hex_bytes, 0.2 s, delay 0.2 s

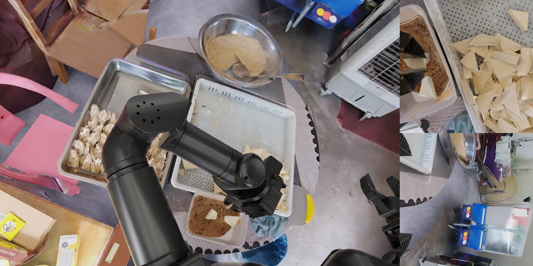R 768 634 194, 2 28 96, 100 0 -2, 94. L 317 777 97, 0 100 1, 83 0 -56, 15. Camera 913, 24 89 38, 96 -26 0

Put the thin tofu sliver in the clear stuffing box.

8008008008008008000006D891C81B8117F9886DB5
